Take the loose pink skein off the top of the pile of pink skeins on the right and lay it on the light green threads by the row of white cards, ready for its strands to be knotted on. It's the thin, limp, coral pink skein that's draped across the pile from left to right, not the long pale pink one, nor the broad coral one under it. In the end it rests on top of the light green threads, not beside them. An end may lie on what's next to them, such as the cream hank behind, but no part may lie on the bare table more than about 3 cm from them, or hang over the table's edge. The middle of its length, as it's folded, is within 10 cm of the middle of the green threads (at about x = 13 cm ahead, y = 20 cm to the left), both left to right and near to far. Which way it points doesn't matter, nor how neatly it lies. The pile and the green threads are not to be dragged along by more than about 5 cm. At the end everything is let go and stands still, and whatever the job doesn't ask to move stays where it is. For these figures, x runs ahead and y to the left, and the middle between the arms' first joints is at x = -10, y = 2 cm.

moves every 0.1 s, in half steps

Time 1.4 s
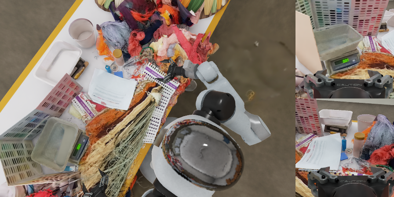C577 R508761353422557526530497595101e621732263 L424765214446559561574498567101e534691118

R513502505505492494465
R526506509511484488465
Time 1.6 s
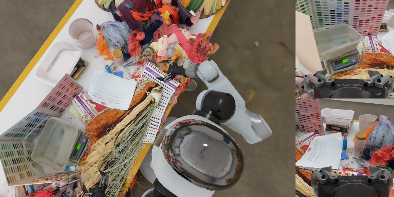C577 R509761353422558524526494596084e624730266 L424765214446559561574498567101e534691118

R548512521517474479474e567438570
R560516524521468474491e575422585
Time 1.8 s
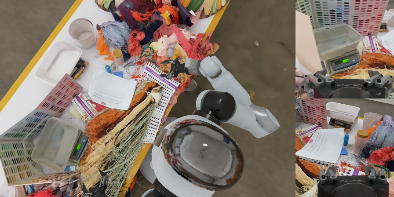C577 R514762355424562520514485598068e630724273 L424765214446559561574498567101e534691118

R569520526523466470500
R569518526523464470500
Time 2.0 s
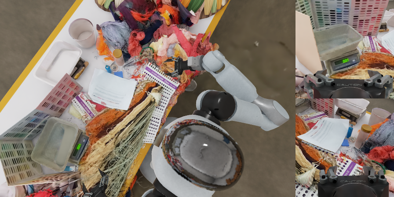C577 R521764357429568516499476597067e636717280 L424765214446559561574498567101e534691118

R567516527521464471500
R567516527521466471500
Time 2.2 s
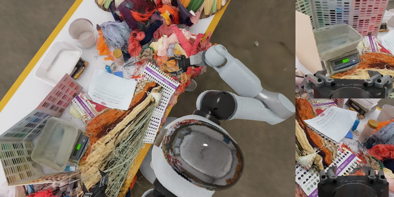C577 R527765360434574513483469594067e639711286 L424765214446559561574498567101e534691118

R568516529523466470500
R567516527523464470500
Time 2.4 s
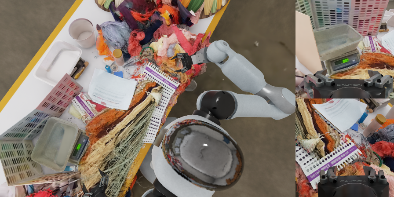C577 R534767362441580511467464587067e641705291 L424765214446559561574498567101e534691118

R567514527521464471500
R567514527522464473500
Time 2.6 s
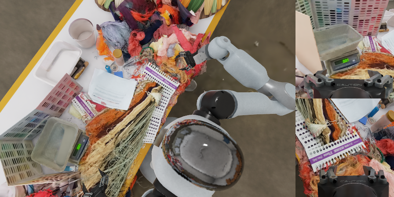C577 R541769365448585510452461578067e643700294 L424765214446559561574498567101e534691118

R567514527522466473500
R565514524521466471500
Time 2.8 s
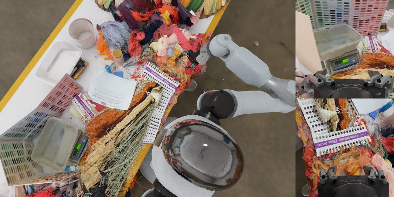C577 R548770367456589512438460568067e644696296 L424765214446559561574498567101e534691118

R563512525521464471500
R563512525522464473500
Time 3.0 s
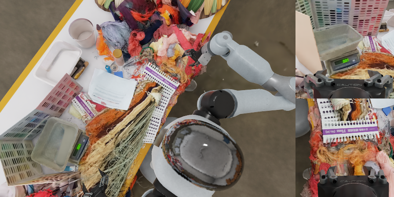C577 R552771369462591513428462558067e644693298 L424765214446559561574498567101e534691118

R566512525522466473500
R562512523522466473500
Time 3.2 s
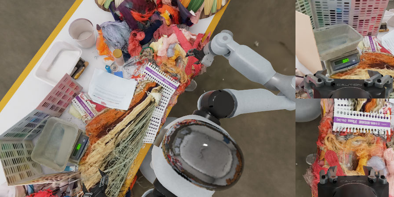C577 R561773373471594518416466542067e645690298 L424765214446559561574498567101e534691118

R551510518517470476500
R541508513514474481500
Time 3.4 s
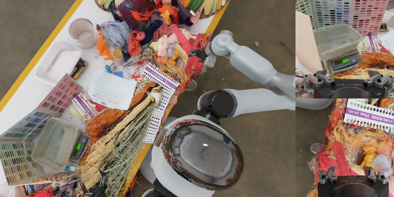C577 R566774375477595521409472530067e645688297 L424765214446559561574498567101e534691118

R527504511511482488500
R518504505507490493500
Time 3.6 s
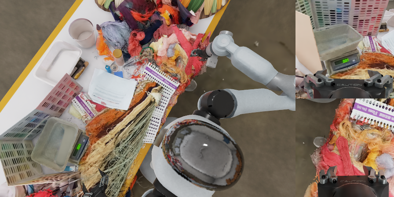C577 R569774376480595524406474524067e645687297 L424765214446559561574498567101e534691118

R507502500502496496500
R502502496
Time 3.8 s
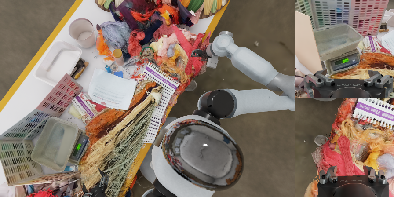C577 R570774376481595524406475523067e645687296 L424765214446559561574498567101e534691118

hold
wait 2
R497514499503500493492
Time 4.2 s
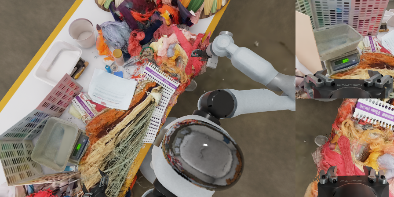C577 R570774376481595524406475523067e645687296 L424765214446559561574498567101e534691118

R494530499505502489492
R487550495506504484494
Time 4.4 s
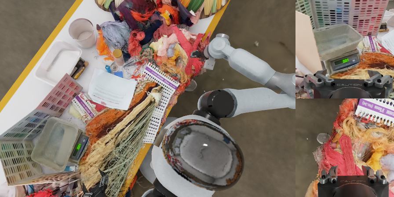C577 R570779377487595527405480524060e645687301 L424765214446559561574498567101e534691118

R489562495509506477500
R485566496506502484500
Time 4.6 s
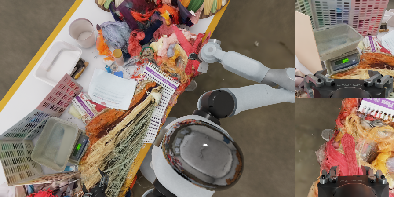C577 R569785377495595531404487526059e643688307 L424765214446559561574498567101e534691118

R487566502503500491500
R500556510
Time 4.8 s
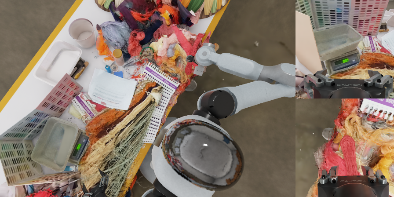C577 R567791377498595532404489525059e642689312 L424765214446559561574498567101e534691118

R501544512
R503530512
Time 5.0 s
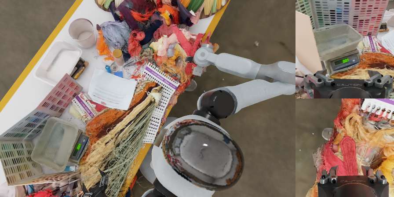C577 R567795378498595532404490525059e641690315 L424765214446559561574498567101e534691118

R503522508
R502516506
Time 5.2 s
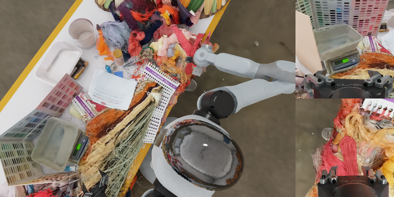C577 R568797379498595531404490526059e640691316 L424765214446559561574498567101e534691118

R502512506
R502506506
